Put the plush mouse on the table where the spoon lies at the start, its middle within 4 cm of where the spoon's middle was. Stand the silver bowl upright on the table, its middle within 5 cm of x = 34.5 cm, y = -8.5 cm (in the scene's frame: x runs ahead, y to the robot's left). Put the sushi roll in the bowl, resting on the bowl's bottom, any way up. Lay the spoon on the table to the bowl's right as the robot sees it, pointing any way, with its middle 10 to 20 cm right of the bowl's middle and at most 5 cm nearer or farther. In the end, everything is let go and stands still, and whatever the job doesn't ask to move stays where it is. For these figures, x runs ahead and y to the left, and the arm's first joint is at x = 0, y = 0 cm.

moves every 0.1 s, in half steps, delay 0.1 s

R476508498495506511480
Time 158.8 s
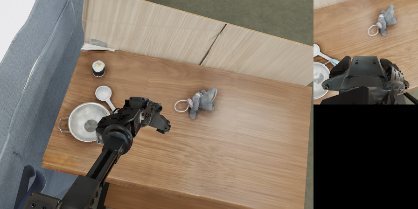C565 R500695331521591536413501549056

R450516496493512521480
R434522494491514527488
R427524494489514526500
R428526492487514528500
R428528492489512528500
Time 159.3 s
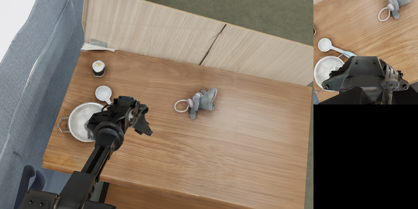C565 R487699330506595529421487560036

R454518493492508516500
R461516492492506515500
R459520492492510516500
R456520493492508516500
R469514492493504511500
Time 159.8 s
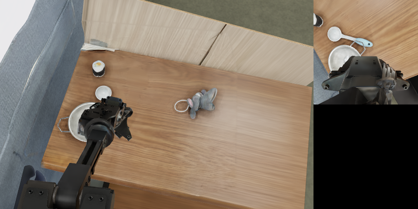C565 R478703330495597526429479567036

R475516492494504509500
R477518492493506511500
R477518492494504509500
R481514493494502507500
R481514493496502507500
